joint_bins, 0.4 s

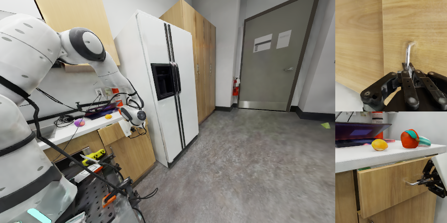R joints 24 41 5 -120 102 129 -71, 428 423 89, -6 87 -49, -4 49 87, 9. Camera 193 -447 452, 62 72 -31, 72 -68 -15

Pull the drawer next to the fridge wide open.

117 122 118 116 116 115 123 0
